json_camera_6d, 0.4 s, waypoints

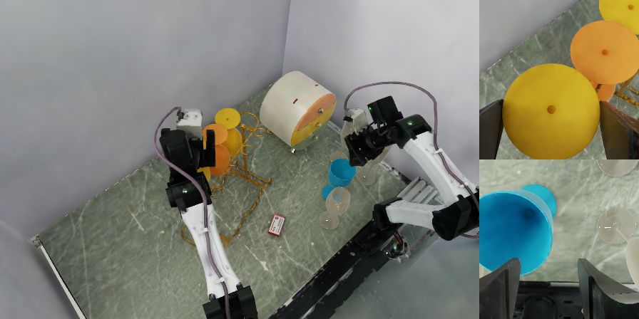R 373 -7 1152, -36 20 91, 75 -53 41, 45. L -126 -37 967, 0 -58 82, 100 2 2, 76. Camera 1153, 0 -57 -82
{"right": {"position": [0.373, -0.007, 1.152], "rotation": [-0.560, -0.827, -0.042, 0.747, -0.526, 0.406], "gripper": 0.045}, "left": {"position": [-0.126, -0.037, 0.967], "rotation": [0.026, -0.817, -0.575, 1.000, 0.019, 0.018], "gripper": 0.076}}

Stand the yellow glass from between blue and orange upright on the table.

{"right": {"position": [0.341, -0.047, 1.115], "rotation": [-0.476, -0.879, 0.001, 0.730, -0.395, 0.558], "gripper": 0.046}, "left": {"position": [-0.166, -0.062, 0.980], "rotation": [-0.018, -0.816, -0.578, 1.000, -0.024, 0.002], "gripper": 0.060}}
